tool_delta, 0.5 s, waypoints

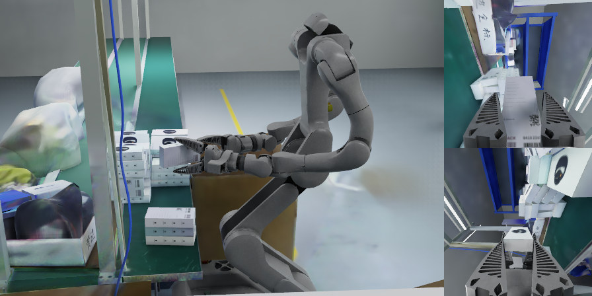R -86 696 1877, -80 -9 -59, -8 100 -5, 76. L -172 688 1807, -97 -3 25, 4 -100 3, 119. Camera 896, 0 34 94, 100 0 0

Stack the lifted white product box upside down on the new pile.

R500500500500500500459 L500499500500500500441
